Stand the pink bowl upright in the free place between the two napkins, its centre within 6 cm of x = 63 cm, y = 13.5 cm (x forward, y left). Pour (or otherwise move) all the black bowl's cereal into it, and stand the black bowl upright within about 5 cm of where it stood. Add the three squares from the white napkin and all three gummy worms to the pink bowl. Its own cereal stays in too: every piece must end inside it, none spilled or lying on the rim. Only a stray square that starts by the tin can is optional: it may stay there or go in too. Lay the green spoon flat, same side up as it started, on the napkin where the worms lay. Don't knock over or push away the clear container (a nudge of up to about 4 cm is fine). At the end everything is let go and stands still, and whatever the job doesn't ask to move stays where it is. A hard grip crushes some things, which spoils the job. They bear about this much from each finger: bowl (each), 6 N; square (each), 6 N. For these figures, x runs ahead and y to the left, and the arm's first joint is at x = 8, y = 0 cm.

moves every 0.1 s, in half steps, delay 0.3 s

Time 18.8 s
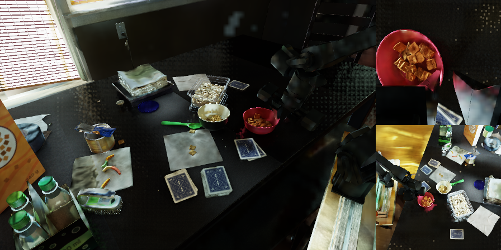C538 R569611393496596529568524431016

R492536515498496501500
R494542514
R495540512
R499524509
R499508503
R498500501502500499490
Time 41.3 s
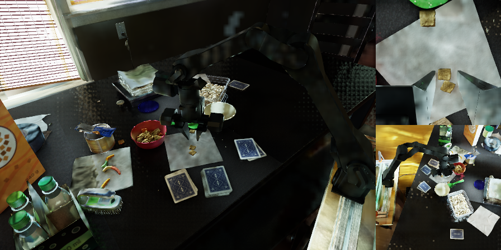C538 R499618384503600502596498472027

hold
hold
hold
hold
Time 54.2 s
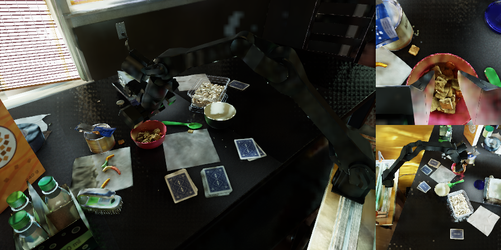C538 R460605396459586530566505575029

R602534515474582492500
R600534516474582492500
R584540513477570493500
R568540509481560494500
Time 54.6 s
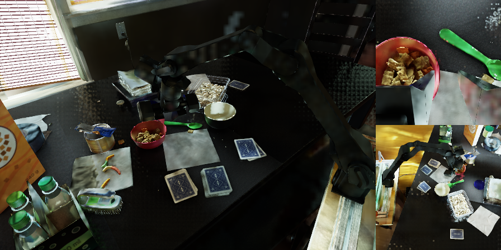C538 R480611400484593533596507527029

R537542505488540495500
R517540501493526498500
R504524501496510499500
R502508499
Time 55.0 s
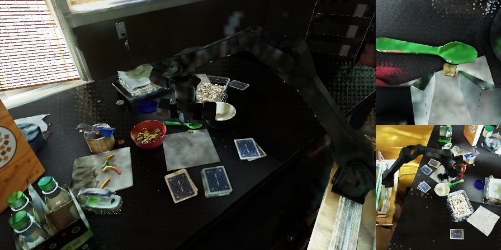C538 R496618402503597524598502479029

hold
hold
hold
R498500501500506500500
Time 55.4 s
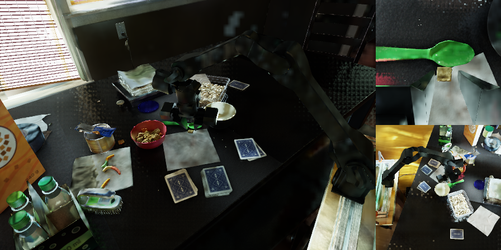C538 R497622402506598521596500472029

R493500498503512501500
R496508499502510499500
R497516499
R499512503500502500486
R501506502500502500486
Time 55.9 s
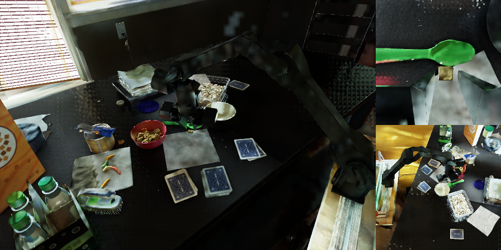C538 R496622402506597521595501467029

hold
hold
hold
hold
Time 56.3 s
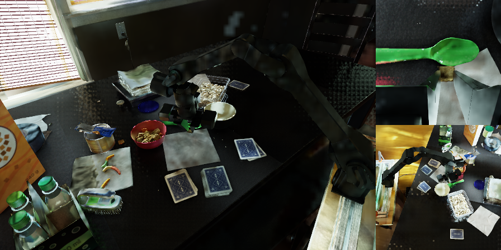C538 R496624402507597521594501466015

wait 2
R500484500
R502470499
R500462500
R501466497
R500482500
R500492500
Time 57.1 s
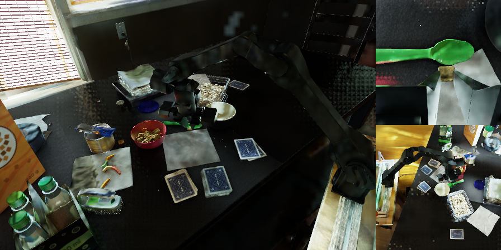C538 R496620402507597521594500466015

hold
hold
R492490496503490501500
R485480492506480500500
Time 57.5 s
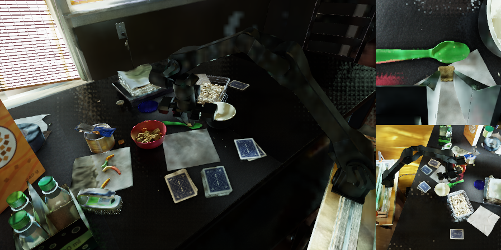C538 R496617402507597521594501466015

R453472473511460501500
R428468460515448499500
R402468445519436500500
R392470440521430501500
R400486444519434500500
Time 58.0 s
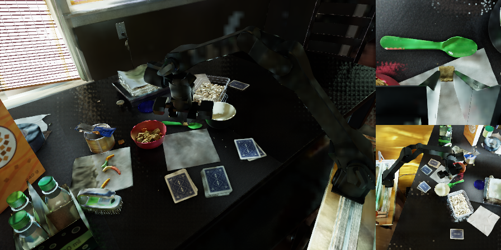C538 R490613399502596527599502484015

R413498452516442499500
R449516472510464499500
R475528489508478499500
R494522500504492499500
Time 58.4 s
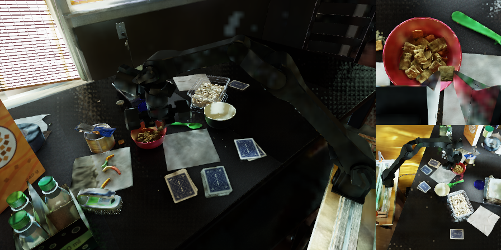C538 R470609387487592536595502531015

R497508499
hold
hold
hold
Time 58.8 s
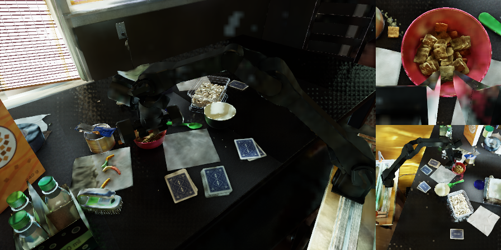C538 R465613385482591537590500544015

R500500500500500500511
R500498500501500502511
R496484495501492502506
R494474494503486501500
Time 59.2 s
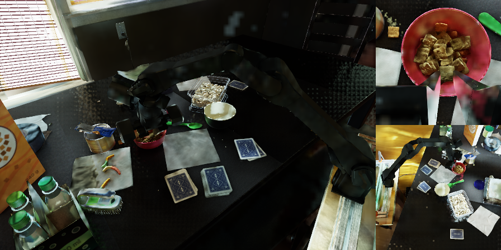C538 R465613385482591537590500544015

R474474479505468503500
R457480465508456504500
R437496447510440505500
R422508433513432506500
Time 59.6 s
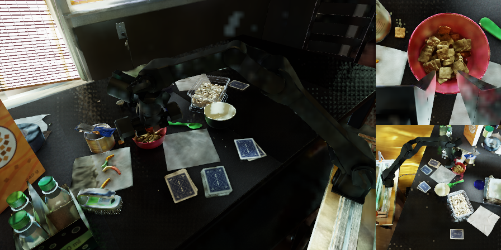C538 R464610384478590537587500550026

R414516429513428506500
R413520427513428506500
R428524441512438505500
R445532453510450505500
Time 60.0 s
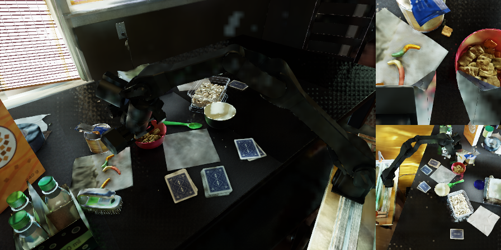C538 R450609373460587529559499581026

R468534473506470504500
R486534490503482501500
R497520499500492500500
R499510498
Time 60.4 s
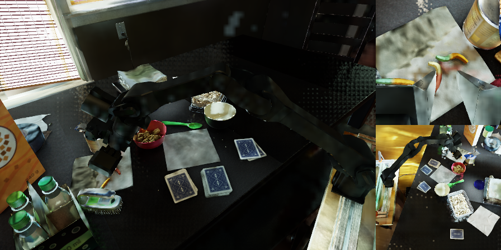C538 R437615362448584516523496597026

hold
hold
hold
hold
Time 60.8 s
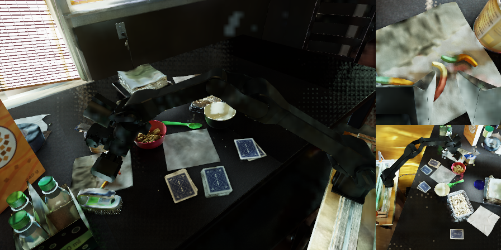C538 R436619362447584514517495598026

R504502499
R507508496501502497500
R504508494
R501502497
R502504499
R501504502
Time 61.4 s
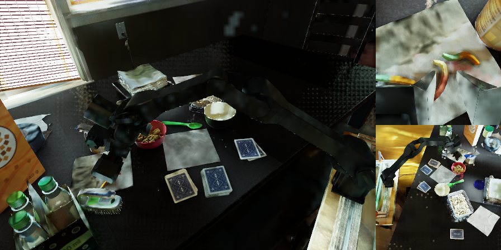C538 R437619361447584514518495598026

R498506501
R500510500
R500510500
R500508500
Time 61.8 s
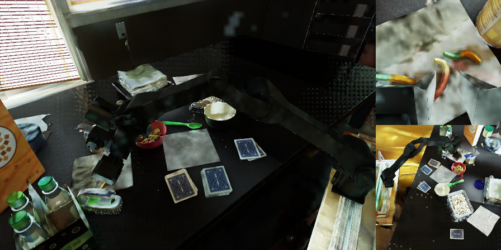C538 R437620361447584514518495598026

R498504501
R499506498
R499506498
R500506500
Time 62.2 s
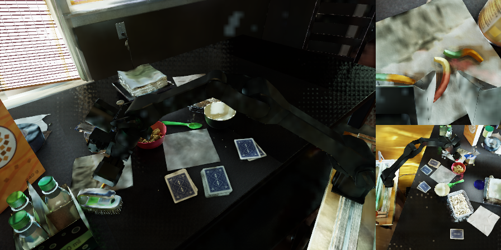C538 R437622361447584514518495598026

R500506500
R500506500
R498506501
R500506500
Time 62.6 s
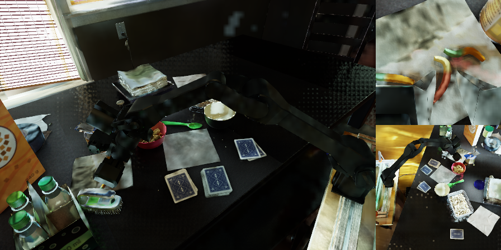C538 R437623361447584514518495598026

R500500500
R500500500
hold
hold
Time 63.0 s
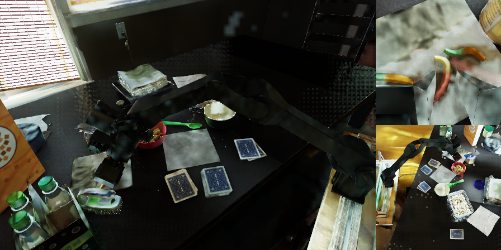C538 R436623361447583514518495598026

hold
R499500498
R500498500501500502480
R502502499500500500480
R501502502500500500492
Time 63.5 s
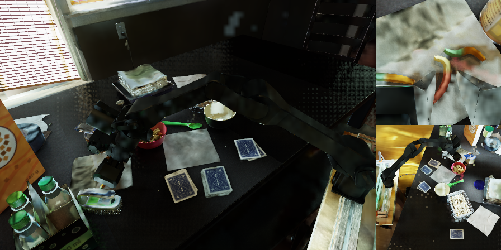C538 R436623361447584514518495598026

hold
hold
hold
R500490500
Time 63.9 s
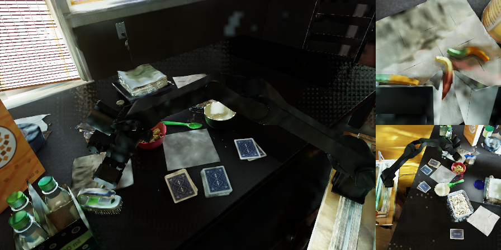C538 R436623360447583514518495598010

R500482500
R502466499
R499452498
R499466498
R498484501
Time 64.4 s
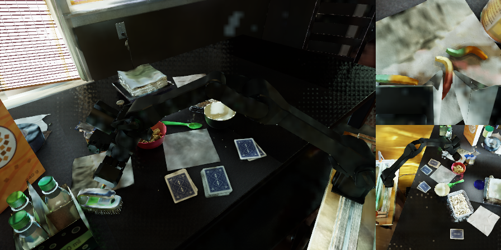C538 R437622361447584514518495598010

hold
hold
R498496501
hold
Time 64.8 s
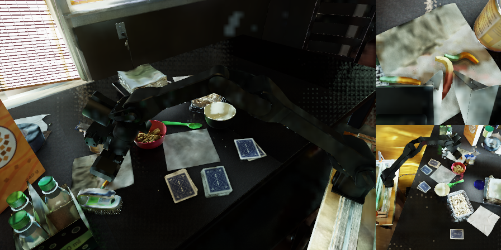C538 R437617361447584514518495598010

R497496499
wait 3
R508490510499502498490
R514478518499502496490
R532474546496504495490
R546476571496506493491
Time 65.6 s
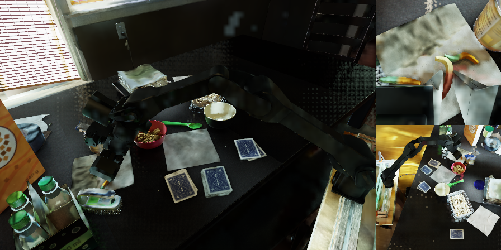C538 R437616361447584514518495598010

R561480590497506490490
R565482597497508490491
R567486598497506490491
R566488594495506491491
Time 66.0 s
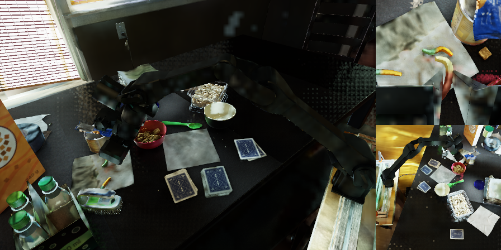C538 R444612371451586514522497598010

R559496584495506491491
R551506578495506491491
R529518545498504494491
R512530517
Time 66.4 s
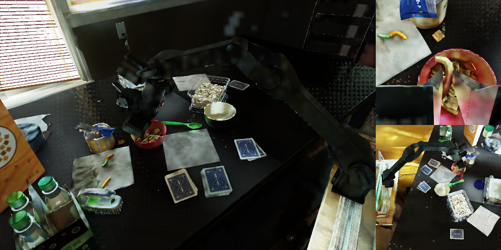C538 R455609388456589514525498597010

R503522501
R502508499
hold
hold
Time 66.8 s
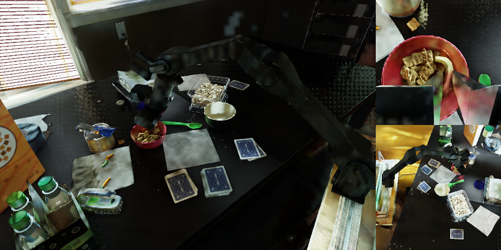C538 R462612399460591513528498596010

hold
R501500502497500499514
R501500502498500501513
R497480497501494502512
R498468494501490502500
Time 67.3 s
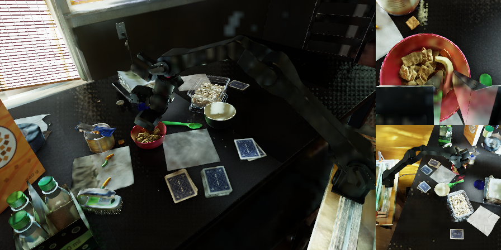C538 R462612399460591513528498596010

R481462462500476506500
R465470429501462510500
R450498403502454512507
R444518392501454515507
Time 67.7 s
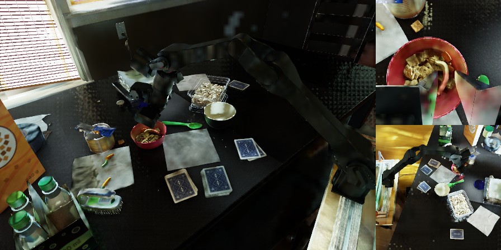C538 R462609398459591512525499597021

R446532391501454515508
R446534391500456513500
R445532394502456512507
R445532394502456512505
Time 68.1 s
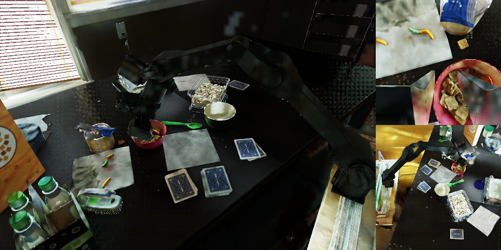C538 R452608378449586497493500600029

R449528401500460513507
R455524412501462510500
R468518439501474508500
R479512461500482506500
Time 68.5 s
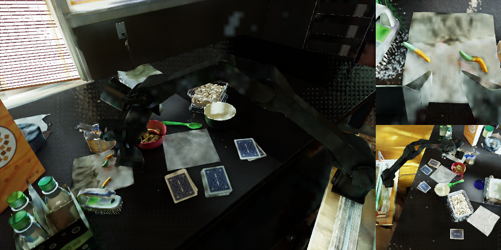C538 R441615356445581480463497593036

R493508483499492503500
hold
hold
hold
